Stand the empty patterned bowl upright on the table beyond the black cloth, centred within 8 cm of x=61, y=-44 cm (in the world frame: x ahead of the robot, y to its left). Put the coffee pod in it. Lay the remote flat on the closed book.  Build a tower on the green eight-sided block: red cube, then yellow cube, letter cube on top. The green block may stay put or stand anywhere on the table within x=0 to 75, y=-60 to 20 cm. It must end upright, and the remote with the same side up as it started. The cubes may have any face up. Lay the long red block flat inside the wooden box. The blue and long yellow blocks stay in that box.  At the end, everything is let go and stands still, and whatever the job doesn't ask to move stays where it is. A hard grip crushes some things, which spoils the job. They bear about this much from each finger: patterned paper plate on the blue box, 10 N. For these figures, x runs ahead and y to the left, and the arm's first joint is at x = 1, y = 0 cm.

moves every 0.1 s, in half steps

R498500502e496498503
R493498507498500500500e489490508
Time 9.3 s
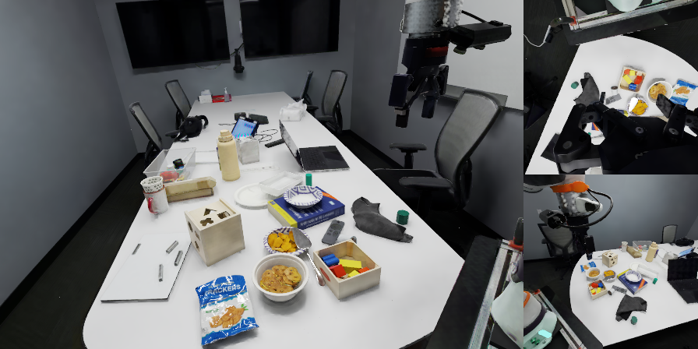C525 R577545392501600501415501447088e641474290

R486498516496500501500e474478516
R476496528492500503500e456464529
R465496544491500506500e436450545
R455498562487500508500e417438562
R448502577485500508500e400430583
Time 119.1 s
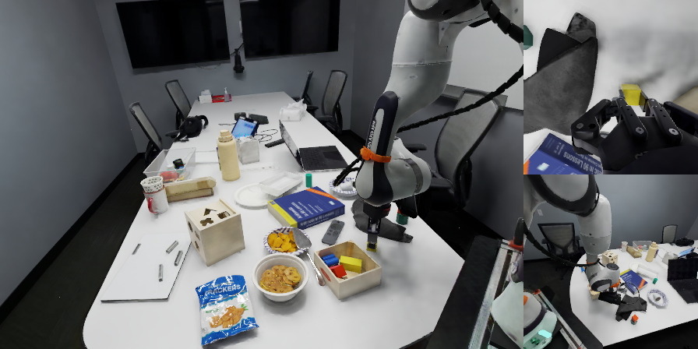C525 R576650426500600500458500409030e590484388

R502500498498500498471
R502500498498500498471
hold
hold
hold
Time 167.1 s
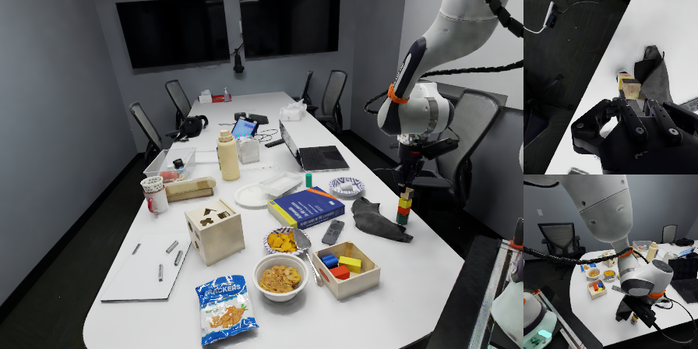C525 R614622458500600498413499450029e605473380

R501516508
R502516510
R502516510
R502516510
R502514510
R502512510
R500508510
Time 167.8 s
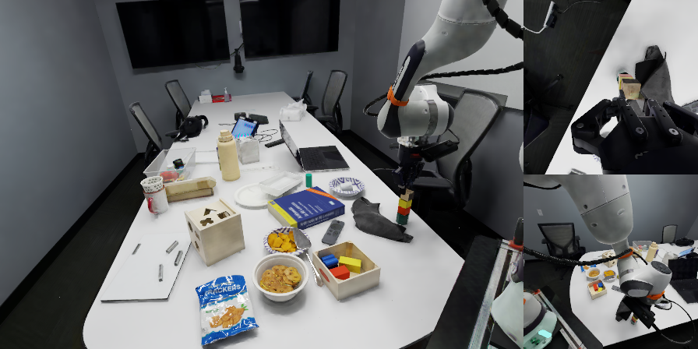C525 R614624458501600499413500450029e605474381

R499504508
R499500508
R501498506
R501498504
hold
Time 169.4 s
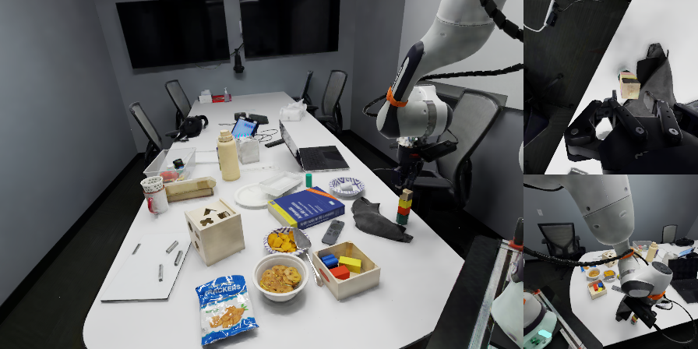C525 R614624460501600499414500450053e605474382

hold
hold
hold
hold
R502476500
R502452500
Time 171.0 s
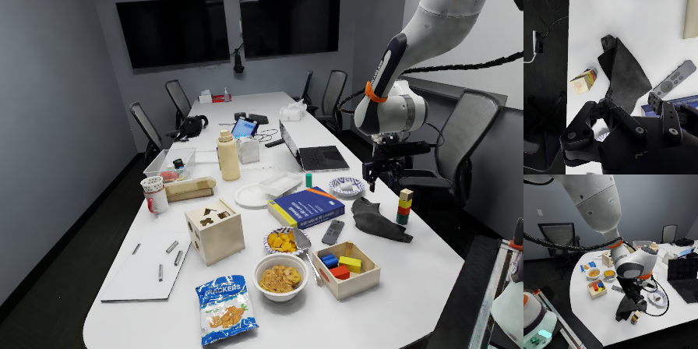C525 R591619455499600496401498483065e597472376

R440538490508534497500
R427542488508538497500
R442536491506530497500
R436536490506532497500
R434538494506534497500
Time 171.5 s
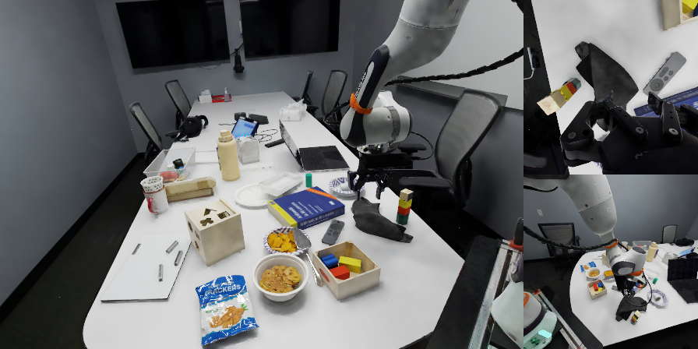C525 R579625451499600496400499501065e590474377

R422540496508538497500
R437534500508530497500
R435540500508530497500
R433544499506532497500
R427548498506536497500
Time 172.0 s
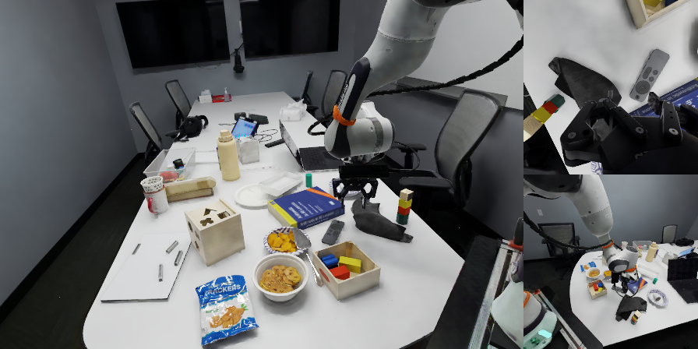C525 R566631448499600496402500518065e583478379

R439542502508530497500
R444548503508530497500
R452552504508532497500
R458552505506532497500
R462548506508528497500
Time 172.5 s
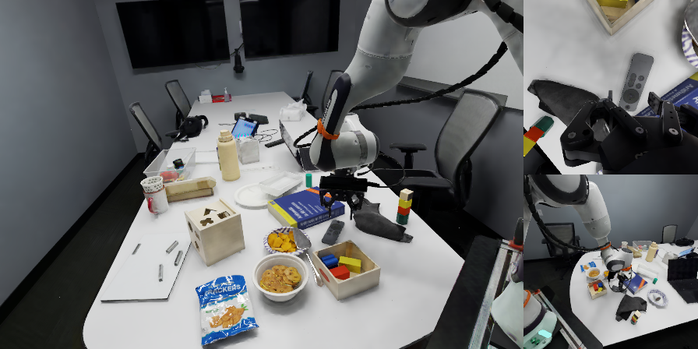C525 R555639446499600496406501534065e575484380

R471540509508524497500
R479536509508520499500
R487532510508520499500
R491528509506518499500
R493526507506516499500
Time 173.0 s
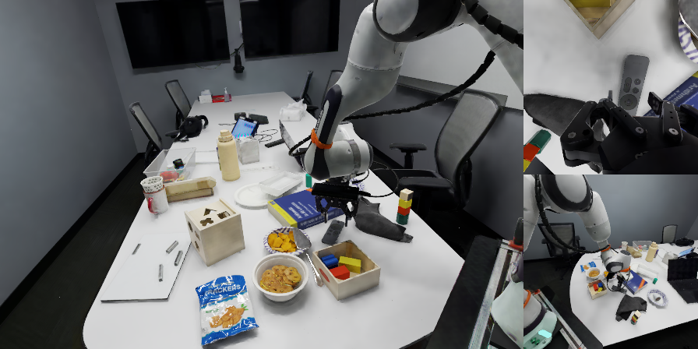C525 R553644447499600496410501543065e571489382

R491526508506516499500
R489526506508516499500
R491526506508516499500
R491520506508512499500
R493514505506510499500
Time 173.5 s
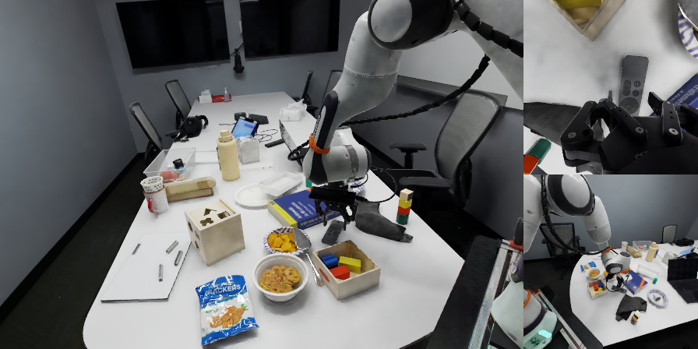C525 R552647446499600496412501548065e570491383

R495508507506508499500
R495506507506506499500
R497504505506506499500
R497506505506506499500
R496506503506504497500
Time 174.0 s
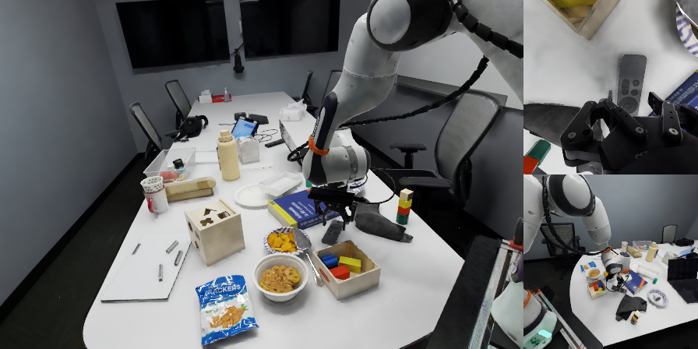C525 R551648447499600498413500550065e569492383

R498504500
hold
hold
R509498503
R509496503
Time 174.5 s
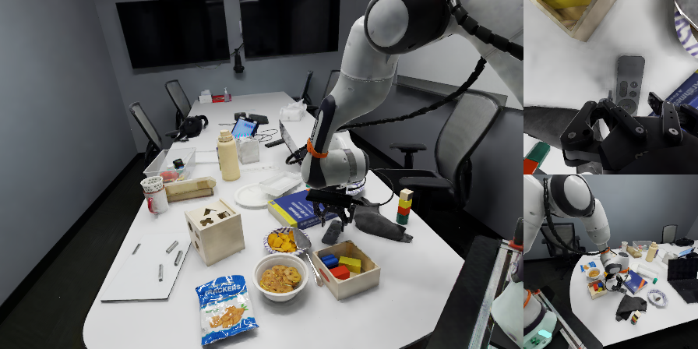C525 R551649447500600499414500551065e568493383

R506498501
R504498497
R501498496
R499498496
R501498496
hold
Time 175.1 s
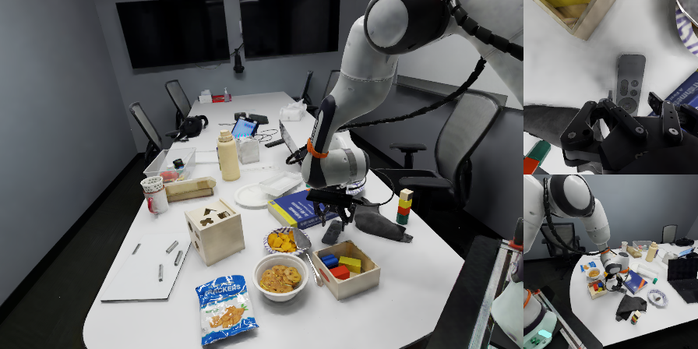C525 R551649447500600499414500551065e568493383

hold
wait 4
R500504500
R500510500
R500516502
R498522502
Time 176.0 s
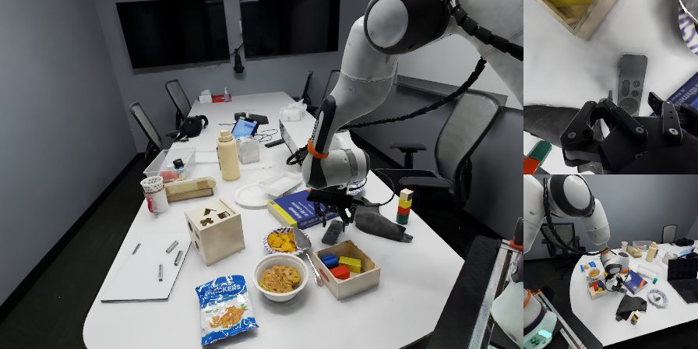C525 R551649447500600499414501551065e568493383

R499528504
R497532507
R495528509
R491524509
R490518512
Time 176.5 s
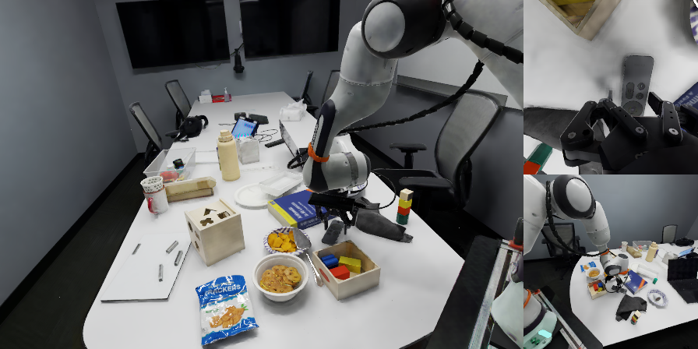C525 R553651446502600499414502551065e567494384

R488514512
R488514512
R488514512
R491514509
R495510507
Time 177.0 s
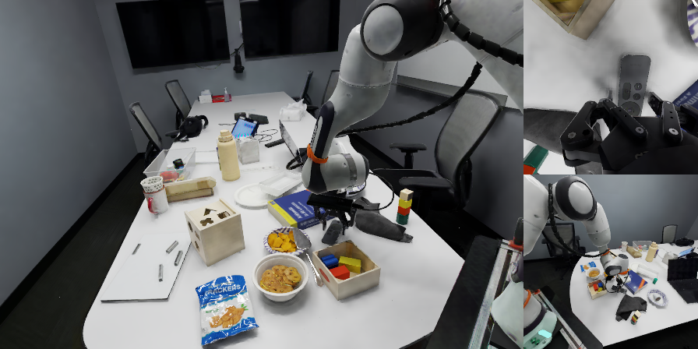C525 R551653447501600499414501551065e567495385

R499506504
hold
hold
hold
R500496498
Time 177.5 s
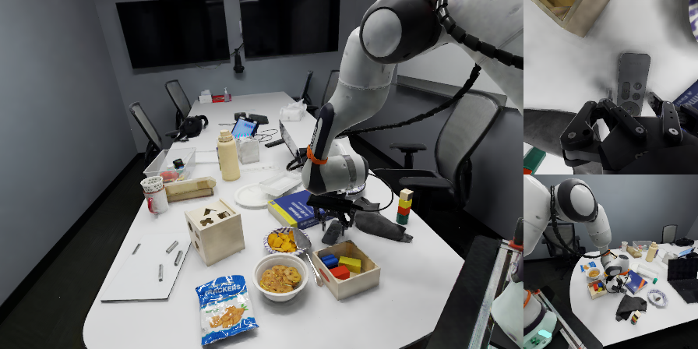C525 R551653448500600499414501551065e567496385

R500498498
R500498498
R500498498
R500498498
R500498498
R500498498
R500498498500500502460
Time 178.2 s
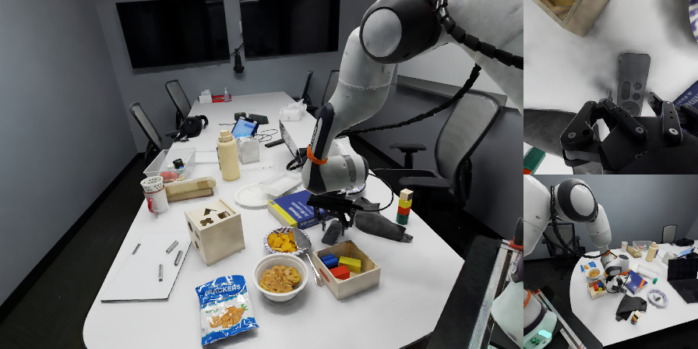C525 R551653448500600499414500551064e567496385

R500498498500498502460
R500498498500500500460
R502498498500500500460
R504498497500500500460
R504498497500500500460
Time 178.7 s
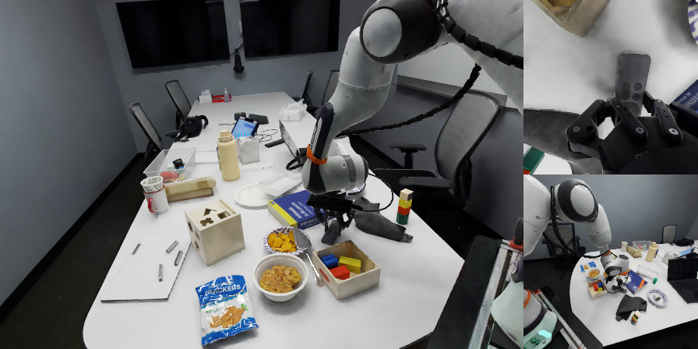C525 R551653448500600499414500550045e567496385

R504498497500500500460
R502498498
R502498498
R502498498
R502498498
R502474498
R502450498
R498428502
R499414504
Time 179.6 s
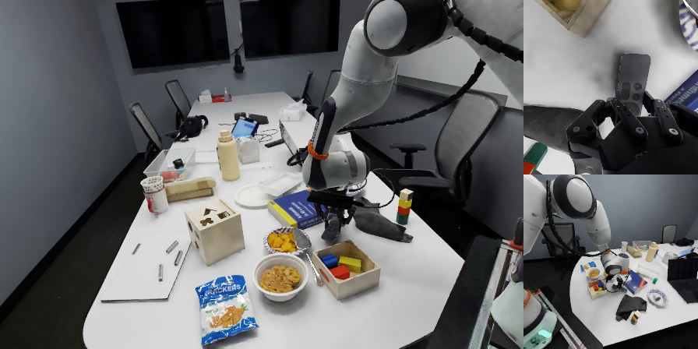C525 R551649449498600501414498551045e569493384

R486404525
R473400543495498497490
R462424563495498495490
R456452576495500495490
R458480578497502492490
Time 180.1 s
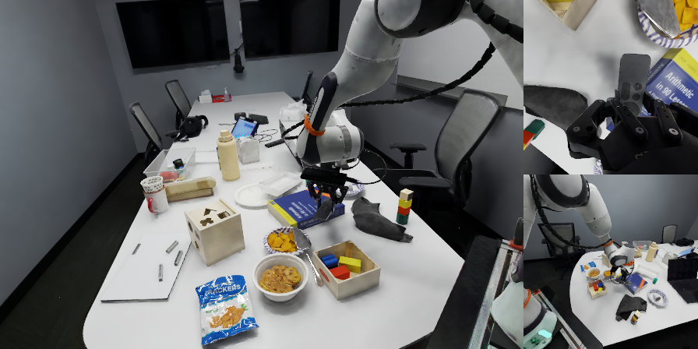C525 R545634457496600501413496549045e571487380

R459504584497502492490
R458522590496504490490
R460530592496504490490
R462538591496502490490
R467538584498502490490
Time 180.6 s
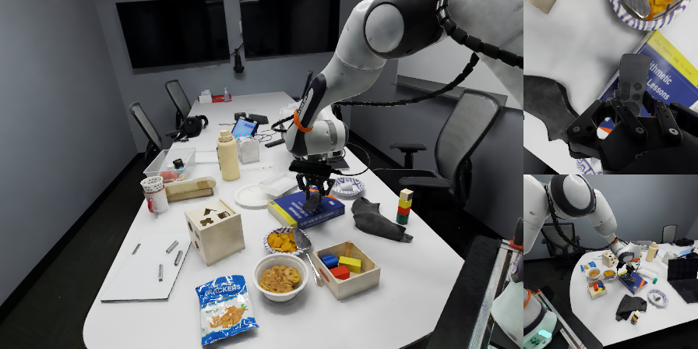C525 R537634470495600500413496549045e568494385

R471538574498502490490
R475534561498502490490
R478530550496502490490
R484524537496502490490
R489524530496502490490
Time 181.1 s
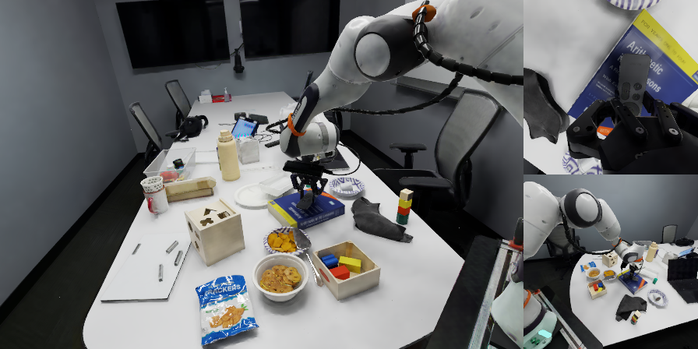C525 R533637479495600500413496549045e566503389

R492524524498502490490
R493526521498504490490
R493528519496504490490
R493528517496502490490
R493526517496502490490
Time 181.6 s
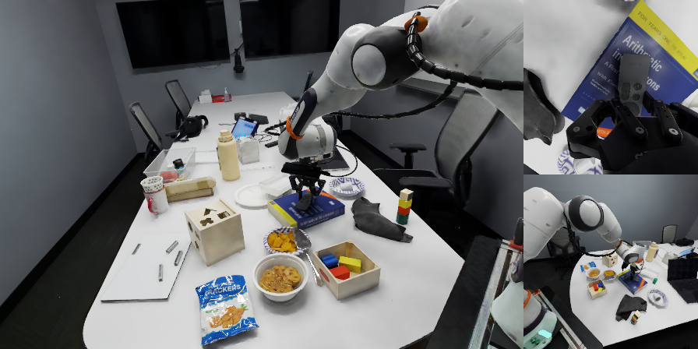C525 R532640481496600500413496549045e566506391

R494522513496502490490
R496518511496502490490
R497514509496502490490
R497512507498502490490
R499510504498502490490
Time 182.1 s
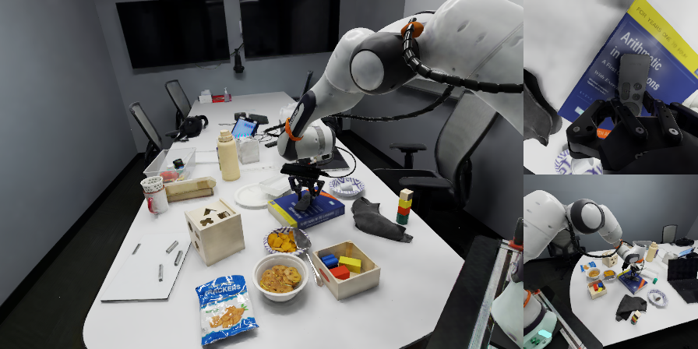C525 R532641482496600500413497549045e565508391

R499510504498502490490
R497510505499502492490
R497508505
R499504504
hold
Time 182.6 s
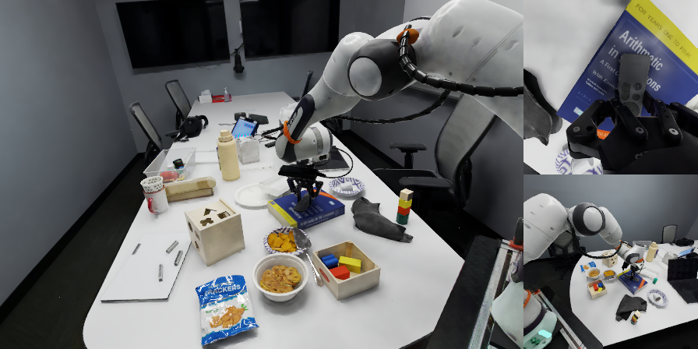C525 R532642483500600499413500550045e565511392

hold
hold
hold
hold
hold
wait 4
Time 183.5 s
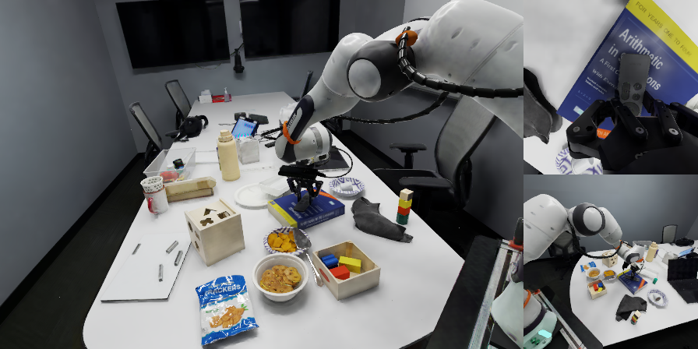C525 R532642483500600499413501550045e564511392

R499500496498500502518
R499500496498500502518
R499500496498500502518
R499500496500500502512
hold
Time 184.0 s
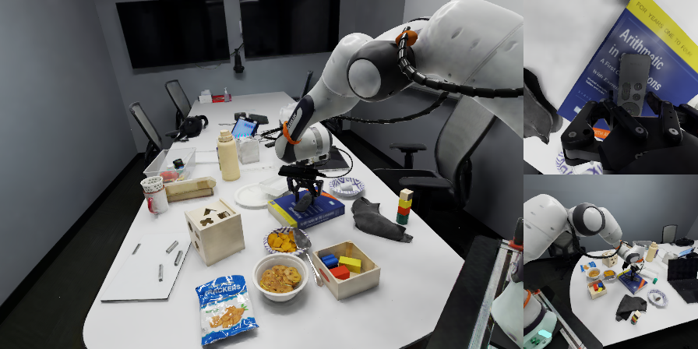C525 R532642483500600499413501550063e564511392

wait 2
R498496500
R496496501
R496496501
R496496501
R498496500
R498474500
R498452500
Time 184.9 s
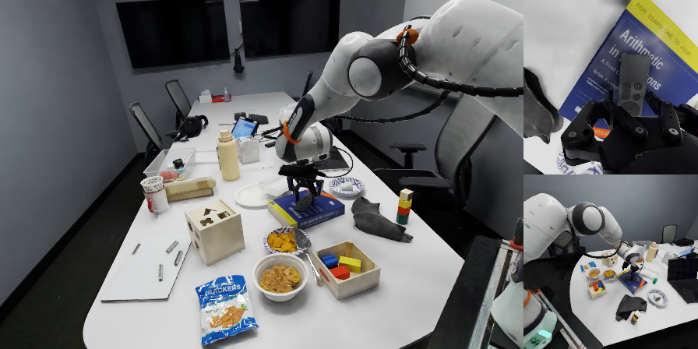C525 R532641483500600500414500550063e565509391

R498408500
R501374496
R507396491
R512432486495498495500
R516472483495498493500
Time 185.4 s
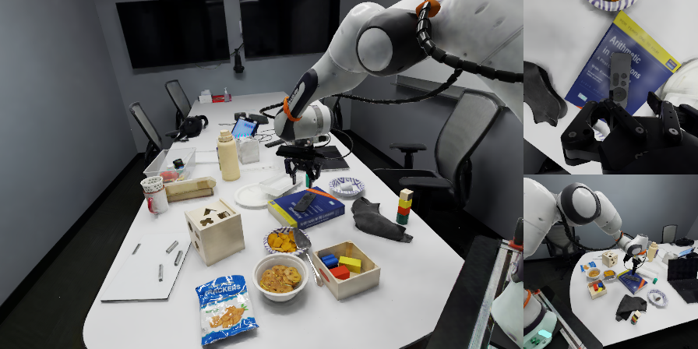C525 R529624484496600501414496551063e567500388

R518500487494498491500
R519510491496496490500
R517508495496496490500
R512504500499496492500
R507502505
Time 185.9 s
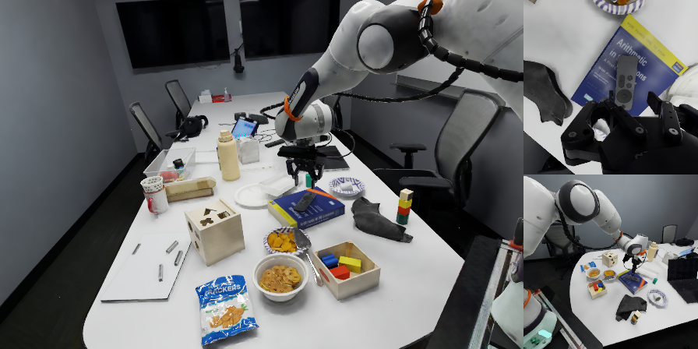C525 R532624482499600499414499550063e567499387

R501502506
R499502506
R497502507
R497502507
R497502507
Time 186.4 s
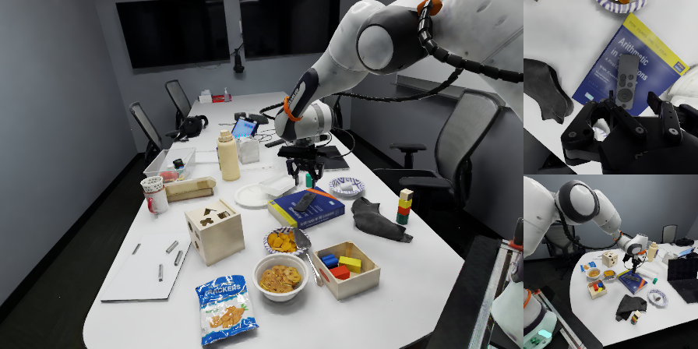C525 R532624482500600499413500549063e567499387

R497502505
R499502504
hold
hold
hold
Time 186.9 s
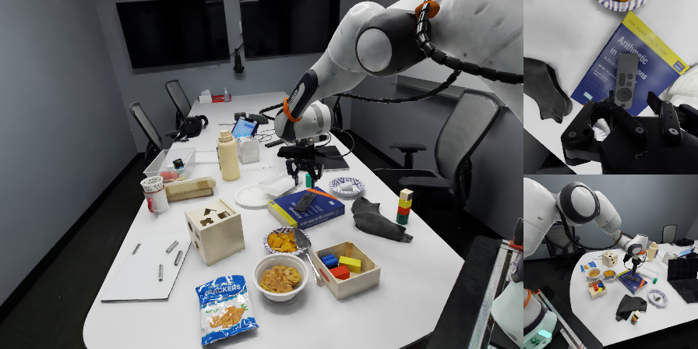C525 R532625483500600499413500549063e566500387

hold
hold
hold
hold
hold
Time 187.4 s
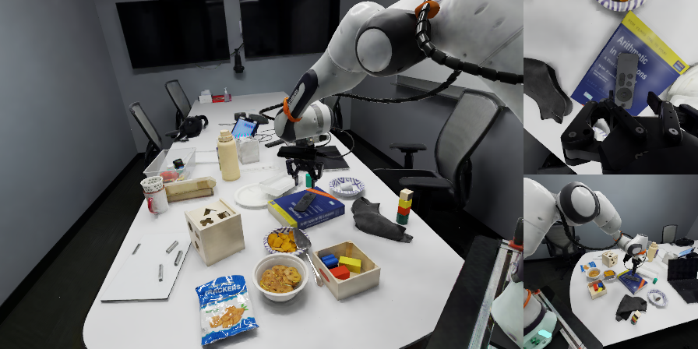C525 R532625483500600499413500550063e566500387

hold
hold
hold
hold
hold
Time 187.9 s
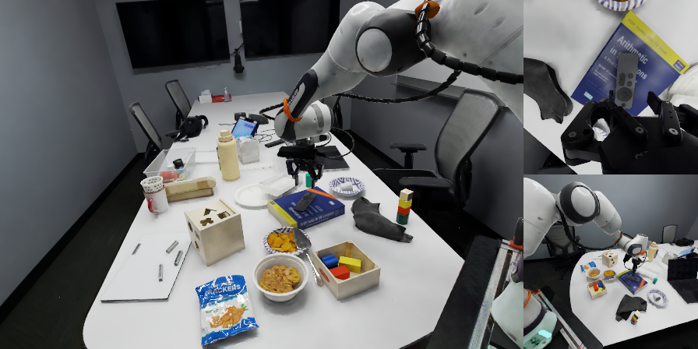C525 R532625483500600499413500550063e566500387

done
